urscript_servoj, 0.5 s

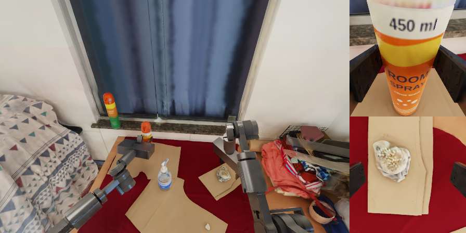R joints 138 -102 -89 -68 -24 108 56, 554 -269 114, 15 -22 -96, -84 -54 -1, 94. L joints -104 -96 128 -76 43 32 -51, 740 167 146, 91 -22 -35, -23 -97 0, 54. Torso joints 400. Base. Camera 55 -2 829, 79 0 -61, 0 -100 -1
servoj([2.4115, -1.7863, -1.5560, -1.1906, -0.4232, 1.8846, 0.9741]) # right
rq_move(0) # right
servoj([-1.8140, -1.6719, 2.2277, -1.3296, 0.7551, 0.5572, -0.8984]) # left
rq_move(108) # left
set_torso([0.400])
set_base([0.000, 0.000, 0.0000])

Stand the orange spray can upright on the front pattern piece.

servoj([-1.8093, -1.6825, 2.2128, -1.3069, 0.7817, 0.5315, -0.9107]) # left
rq_move(33) # left
set_base([0.000, 0.000, -0.0003])
